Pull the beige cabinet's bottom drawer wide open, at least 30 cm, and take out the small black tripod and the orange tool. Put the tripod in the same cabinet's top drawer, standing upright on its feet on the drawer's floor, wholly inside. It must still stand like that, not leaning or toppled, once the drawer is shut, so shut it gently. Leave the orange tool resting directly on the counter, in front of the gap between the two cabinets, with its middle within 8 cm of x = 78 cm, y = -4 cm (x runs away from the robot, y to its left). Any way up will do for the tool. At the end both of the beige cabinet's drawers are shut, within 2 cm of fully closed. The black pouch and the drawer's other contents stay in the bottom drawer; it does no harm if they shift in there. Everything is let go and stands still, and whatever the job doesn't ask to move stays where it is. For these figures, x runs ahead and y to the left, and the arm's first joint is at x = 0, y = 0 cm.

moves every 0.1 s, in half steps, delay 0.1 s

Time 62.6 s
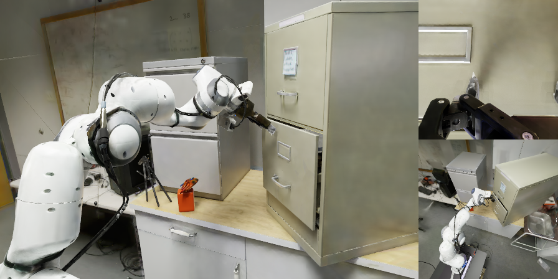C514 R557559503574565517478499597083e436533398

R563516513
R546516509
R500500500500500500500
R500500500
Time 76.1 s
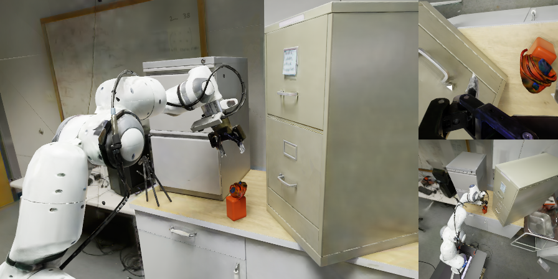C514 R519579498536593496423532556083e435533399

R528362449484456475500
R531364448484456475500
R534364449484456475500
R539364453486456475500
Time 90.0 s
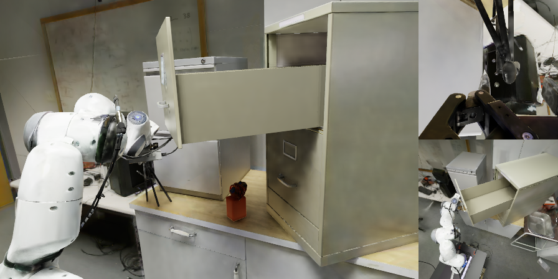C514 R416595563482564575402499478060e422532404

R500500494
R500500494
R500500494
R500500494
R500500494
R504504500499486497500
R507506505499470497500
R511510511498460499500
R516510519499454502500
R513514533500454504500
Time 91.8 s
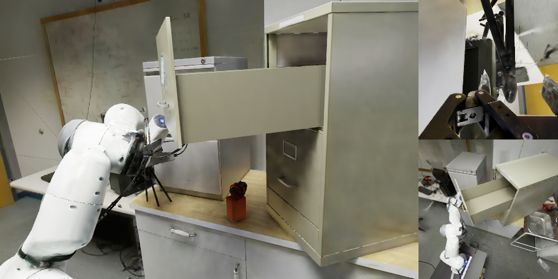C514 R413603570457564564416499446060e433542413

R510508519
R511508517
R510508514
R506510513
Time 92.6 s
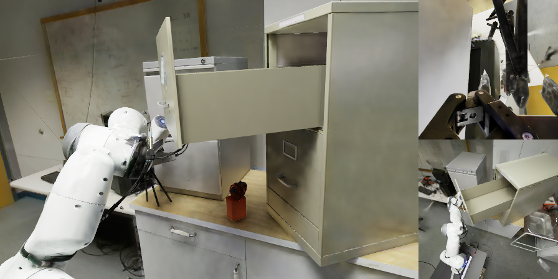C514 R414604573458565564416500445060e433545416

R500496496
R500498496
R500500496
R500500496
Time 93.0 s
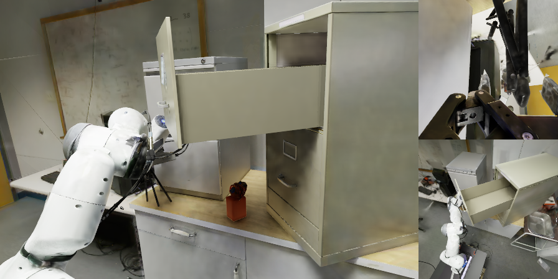C514 R414604573458565564416499446060e433545416

R500500496
R500500496
R500500496
R500500496500500500460
R500500496500500500460
R500500496500500500460
R500500496500500500460
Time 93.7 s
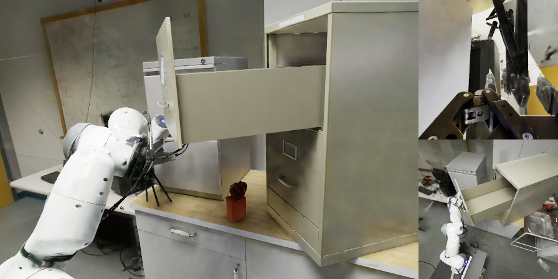C514 R414604573458565564416499446044e433545416

R500500496500500500460
R500500496500500500468
R497470490501502498468
R497440486501502496468
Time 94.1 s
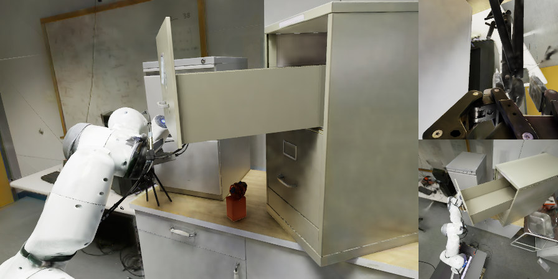C514 R414604573458565564416499445033e433545416

R489402472502502490490
R484374458502504484490
R479358438501506475490
R472354421501508468490
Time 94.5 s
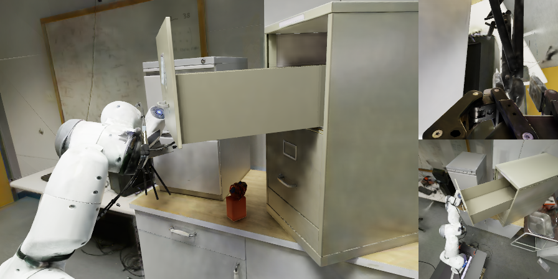C514 R412592571461565565416503446032e430540412

R468358409502508462490
R469362401502508460490
R478364400506508462490
R488364401507508464490
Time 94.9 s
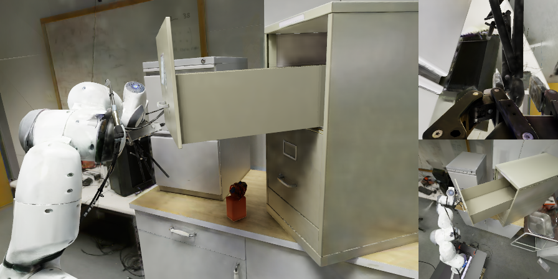C514 R406570559474570566417518448032e420530399

R503360409510506468490
R512358417512506468490
R522354425515504472490
R528352433516502474490
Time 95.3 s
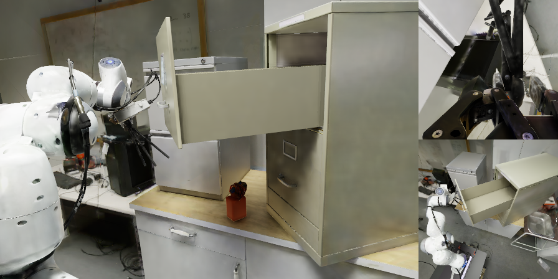C514 R405549547487570570420534451032e412523384

R532350439517500477490
R536346445517496477490
R541342454519492477490
R543336461520490480490
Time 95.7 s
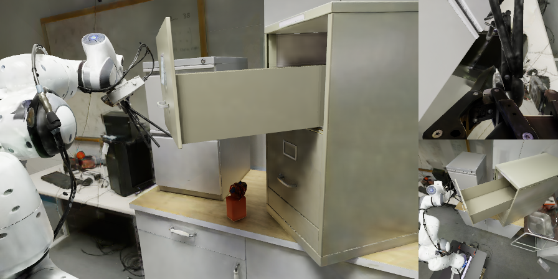C514 R410527536496565576422545456032e407521374

R545336466520488482490
R544334470521486484490
R544334474523486485490
R545332477522484487490
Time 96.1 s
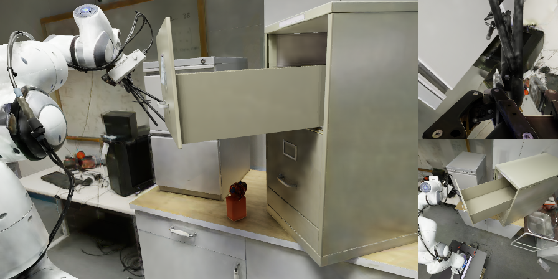C514 R417505529501559581427556460032e406520369

R548334475522484487490
R550334474522482487490
R557338475524482488490
R561340474524482488490
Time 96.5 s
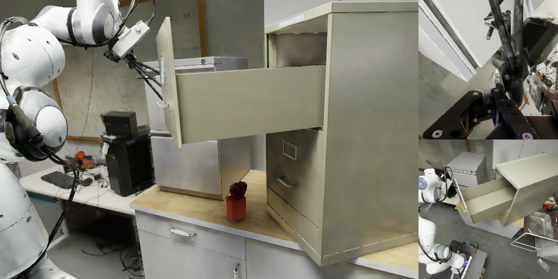C514 R425483521502551586432564464032e407520369

R571348471525482490490
R576352469525482490490
R586364460525482490490
R593372454525484490490
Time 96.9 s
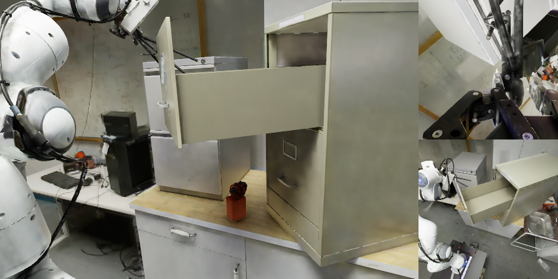C514 R436463512501542591435569469032e411520372

R603390443523484491490
R608406436522486493490
R615432428521486495490
R617454425519488496490
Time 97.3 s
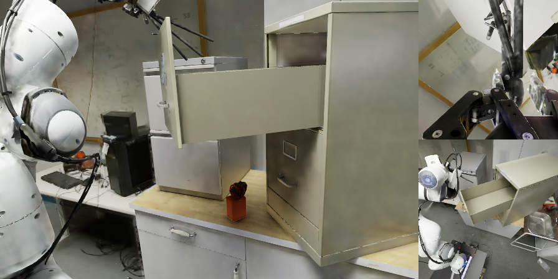C514 R452449500499534594436572473032e416521374

R618482421515490499490
R614502415513492501490
R610518414510496506490
R607532410507498509490
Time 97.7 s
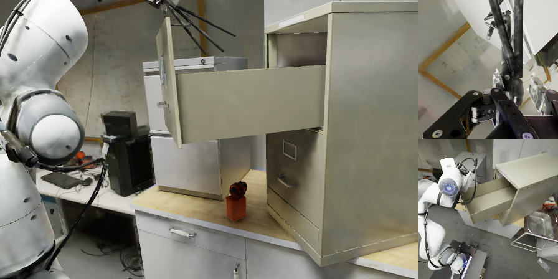C514 R472447486497529596434571476032e419521371

R606546414502502516490
R604554418498506521490
R591558434492510527490
R579560451487512534490
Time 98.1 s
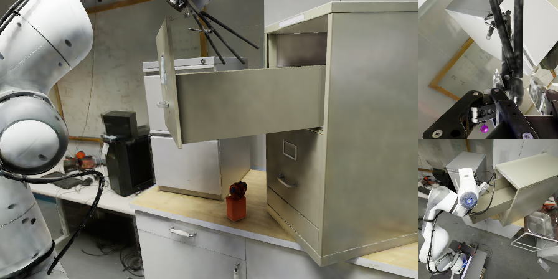C514 R490455471499532595425562478032e420520365

R557554475485516539490
R545548494482518540490
R537546510479520539490
R534546517476522536490
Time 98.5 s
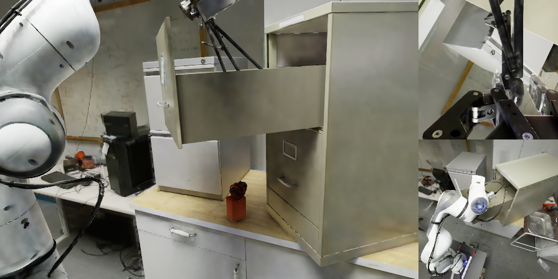C514 R499465463500541591411542481032e421521365

R535544522474522535490
R536544524474524535490
R538548523474524535490
R540554524474526535490
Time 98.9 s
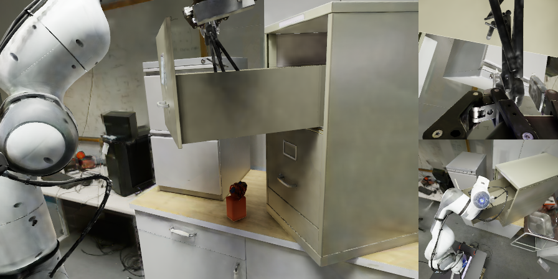C514 R501474462499553584403519487032e425522368

R536562524477522527490
R532568523481518523490
R522546521489512513490
R510524523493504506490
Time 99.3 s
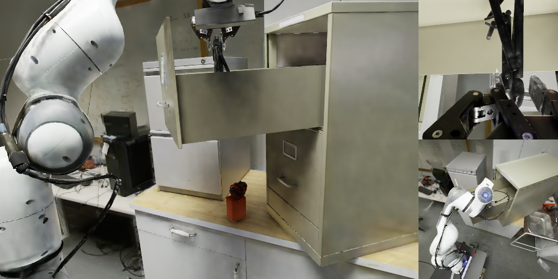C514 R506485463499564577400501498032e430523371

R500506522
R498498523
R500496523
R501496524
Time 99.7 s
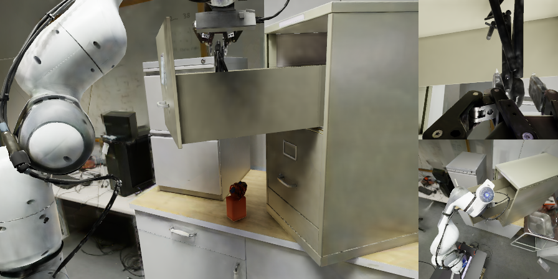C514 R506487463498565576400497500032e430523371

R502496522
R506496517
R508496512
R510494508
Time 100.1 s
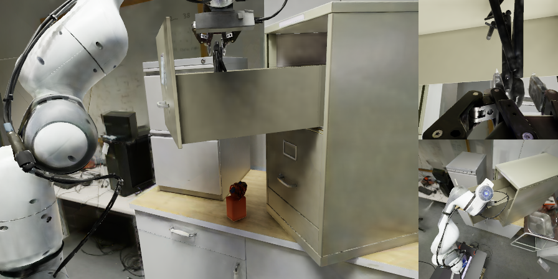C514 R505487465498565576400498498032e431523372

R507496503
R504496501e494498498
hold
hold
